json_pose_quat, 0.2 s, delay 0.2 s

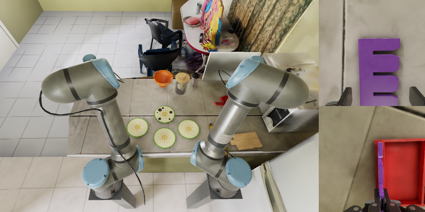R 559 -505 59, 3 -3 -100, -33 94 -4, 6. L 580 428 33, 0 0 -100, 8 -100 0, 79. Camera -191 47 997, 57 -2 -82, -1 -100 1
{"right": {"position": [0.559, -0.505, 0.059], "rotation": [0.012, -0.169, 0.985, -0.017], "gripper": 0.006}, "left": {"position": [0.580, 0.428, 0.033], "rotation": [0.001, -0.999, -0.040, 0.000], "gripper": 0.079}}

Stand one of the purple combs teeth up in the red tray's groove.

{"right": {"position": [0.559, -0.504, 0.054], "rotation": [0.008, -0.169, 0.985, -0.019], "gripper": 0.000}, "left": {"rotation": [0.001, -0.999, -0.040, -0.001], "gripper": 0.080}}
